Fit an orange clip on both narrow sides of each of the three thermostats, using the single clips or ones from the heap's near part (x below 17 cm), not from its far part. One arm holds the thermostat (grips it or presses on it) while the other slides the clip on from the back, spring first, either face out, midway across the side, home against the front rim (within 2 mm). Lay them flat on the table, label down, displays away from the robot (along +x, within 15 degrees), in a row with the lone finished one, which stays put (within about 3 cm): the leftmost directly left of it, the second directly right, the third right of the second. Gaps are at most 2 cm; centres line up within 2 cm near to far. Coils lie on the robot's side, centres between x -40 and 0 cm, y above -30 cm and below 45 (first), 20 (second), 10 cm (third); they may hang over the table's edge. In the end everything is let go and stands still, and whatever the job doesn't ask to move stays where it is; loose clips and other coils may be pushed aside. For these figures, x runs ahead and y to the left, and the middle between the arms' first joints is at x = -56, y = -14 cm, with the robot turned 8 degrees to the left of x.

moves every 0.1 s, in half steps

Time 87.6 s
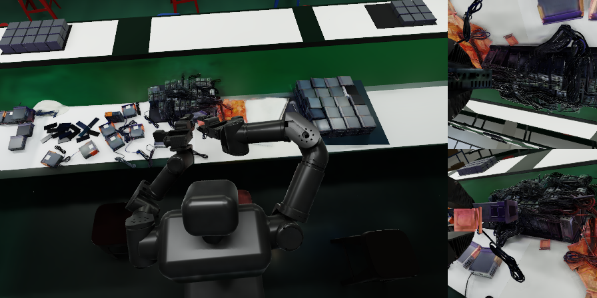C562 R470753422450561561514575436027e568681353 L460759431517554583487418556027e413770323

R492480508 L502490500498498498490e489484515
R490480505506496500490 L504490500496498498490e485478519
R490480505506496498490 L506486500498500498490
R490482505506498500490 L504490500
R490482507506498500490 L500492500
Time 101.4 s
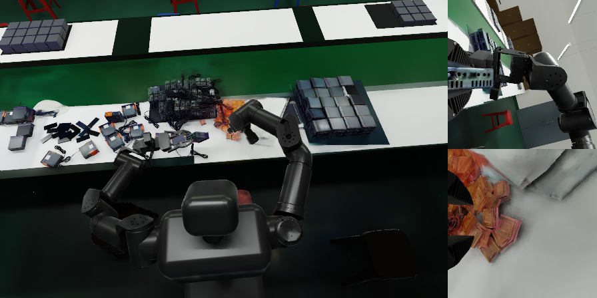C562 R512797441488590541420516441038e562706361 L462755403599495517517528406027e378751313

R508508504 L496492500506502502490
R504508500498504500500 L496494500506502502490
R502504502 L496492500
L496494500
L498496502
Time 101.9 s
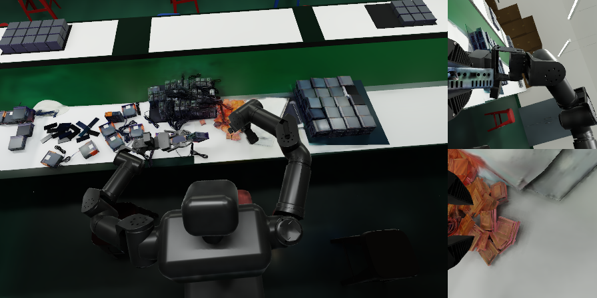C562 R512798441489591540419515443038e561707361 L462754402599497515516531406027e378750313

L498496500
L496496500
L496496502
L498498502
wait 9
R500506500
R500512502498500498500
R500518506496500496500
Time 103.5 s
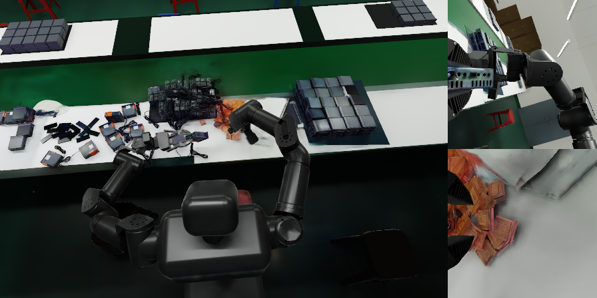C562 R512799441489591540419515443038e560707362 L462754402599496515516532406027e378750313

R502522508496502494500
R504526508
R502526508
R502522508
R500518508
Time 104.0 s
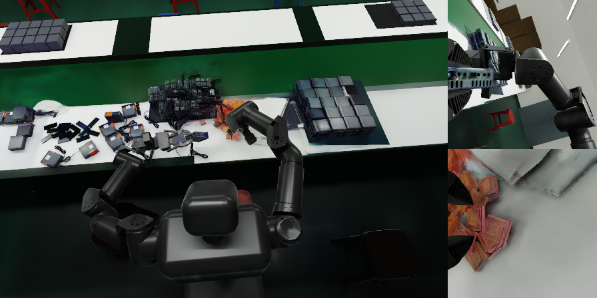C562 R512805443492592538419516443038e554711362 L462754402599496515516532406027e378750313

R500512508
R500508504
R500506500
R500506498
R500506498498500500462
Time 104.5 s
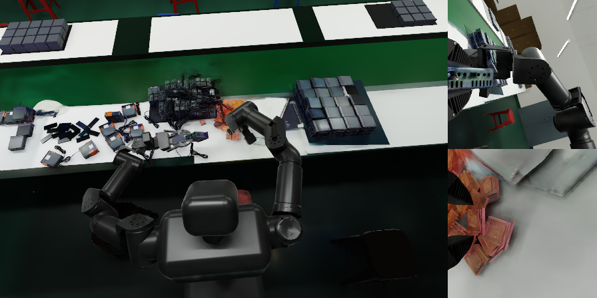C562 R512806445491592538419516444033e552712362 L462754402599496515516532406027e378750313

R500506496498500500462
R504504496498500498473
R502504496498500498473
R502504496498500500473
R502498498
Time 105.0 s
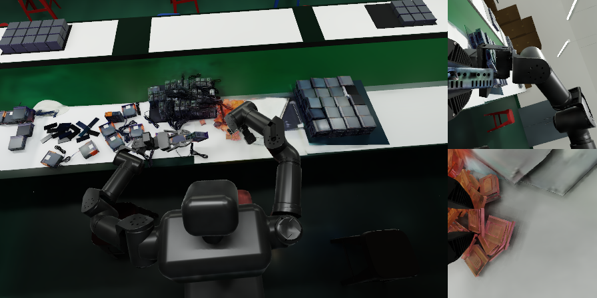C562 R512806445492592538419516443028e551712363 L462754402599496515516532406027e378750313

R500494498
R500480498
R498464498
R498448496
R498440494
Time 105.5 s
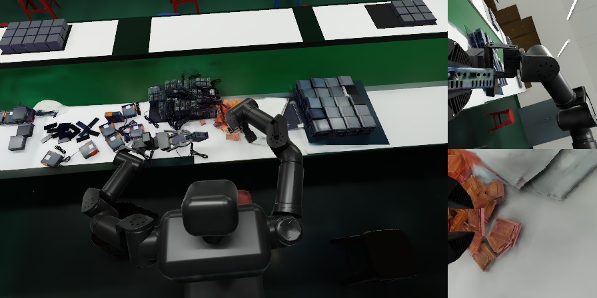C562 R512800443492593537419516443028e553708362 L462754402599496515516532406027e378750313

R498448496
R496460498
R496478498
R498488500
R498494500
